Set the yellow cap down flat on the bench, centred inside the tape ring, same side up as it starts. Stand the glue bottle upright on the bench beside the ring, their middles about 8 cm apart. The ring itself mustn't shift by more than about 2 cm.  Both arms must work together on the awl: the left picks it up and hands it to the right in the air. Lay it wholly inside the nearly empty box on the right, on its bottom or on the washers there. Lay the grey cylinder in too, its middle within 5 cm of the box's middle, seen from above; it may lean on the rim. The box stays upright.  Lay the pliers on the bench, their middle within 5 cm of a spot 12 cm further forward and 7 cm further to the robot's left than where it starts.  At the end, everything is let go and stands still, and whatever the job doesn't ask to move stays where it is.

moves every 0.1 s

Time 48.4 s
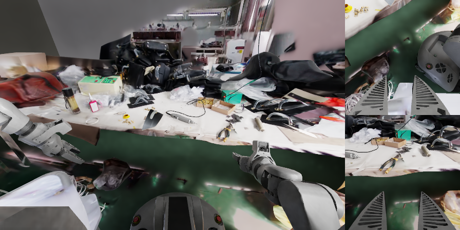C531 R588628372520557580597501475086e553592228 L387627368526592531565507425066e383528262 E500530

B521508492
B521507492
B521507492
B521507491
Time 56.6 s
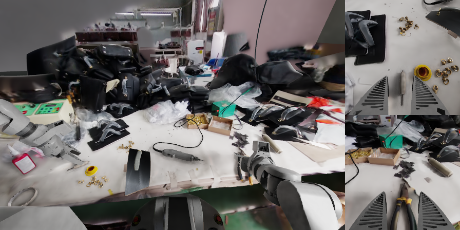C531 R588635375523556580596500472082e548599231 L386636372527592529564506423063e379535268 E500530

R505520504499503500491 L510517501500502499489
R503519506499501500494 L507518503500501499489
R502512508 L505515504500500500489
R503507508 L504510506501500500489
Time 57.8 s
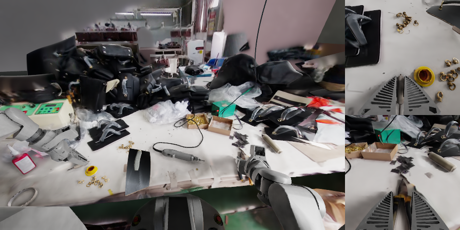C531 R589643377524557579596500471045e549599232 L388643373528592528563505422017e380540270 E500530

R499499501500500500489 L500500500500500500495
R500500500500500500489 L500500500500500500495
R500500500500500500495 L500500500500500500505
R499500500500500500495
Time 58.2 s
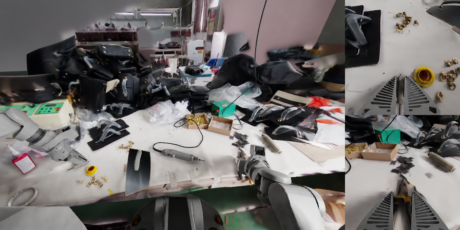C531 R589643377524557579596500470044e549599232 L389643374528592528563505422017e380540270 E500530

R500492500500500500495 L500489500
R499484500500500500505 L500479500
R500479501 L500473500
R500480501 L501474500
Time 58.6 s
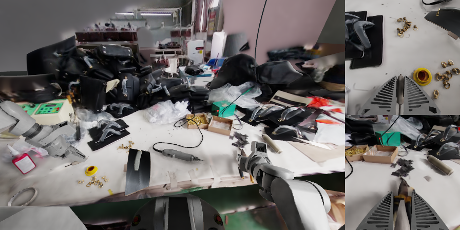C531 R589638377524557578596500471044e549600234 L388636374528592528563505422017e380537270 E500530

R500488501 L501484499
R501495501 L501494499
L502498500
L502499499
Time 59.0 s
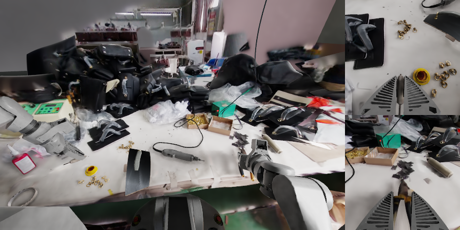C531 R589636377524557578596500471044e549600235 L388634374528592529563505422017e379535269 E500530

L502499499
L502499499
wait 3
R491499506500496500500
R481499513500491500500
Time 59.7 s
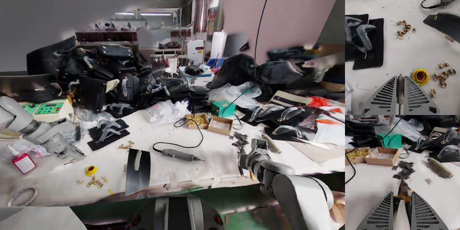C531 R587635379522557579596500473044e550600236 L388633373528592528563505422017e379535269 E500530

R473499520500487500500
R469500523500486500500
R470500522500487500500
R470500521500487499500
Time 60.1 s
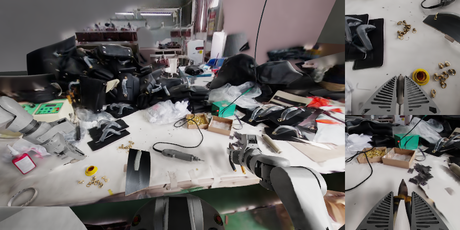C531 R576635387507557582600501491044e558602241 L388633373528592528563505422017e379535269 E500530

R469499522500486499500
R472499520500487500500
R474501521501487500500
R471504522500486499500
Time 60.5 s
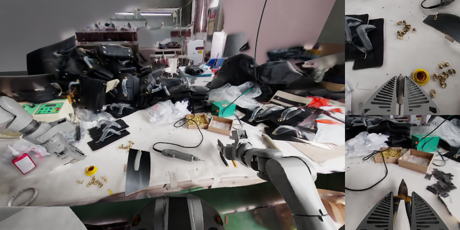C531 R564636394492557582600501509044e565603247 L388633373528592528563505422017e379535269 E500530

R481502515500491499500
R489506511501495499500 L508494503501499497500
R487514509501494500500 L516488507501497493500
R490515505500496500500 L523484509501495490500
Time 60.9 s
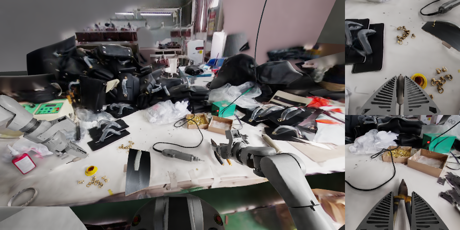C531 R559640398485557581598501517044e569603251 L393630375533590530565501424017e379536269 E500530

R498511503 L528480512501494488500
R498508501e505500497 L524483511501495490500
R499505500500499499519e505500498 L526483512502496489500
R499502499500499499519 L529482513502495488500
